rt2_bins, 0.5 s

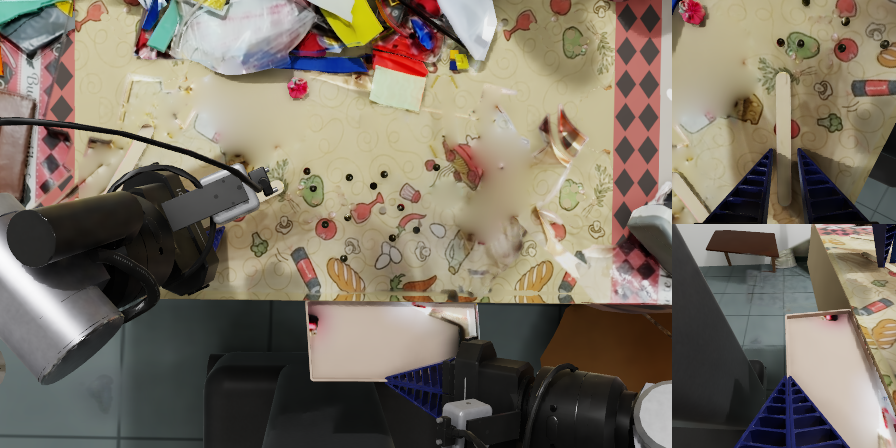R 115 -87 -3, 1 85 -52, 100 -1 0, 2. L 294 109 13, 16 -34 -93, -90 -43 0, 27. Camera 302 -2 715, -2 -3 -100, 1 -100 3

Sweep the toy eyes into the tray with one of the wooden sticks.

0 128 128 128 128 128 128 255 129 126 130 126 126 128 191
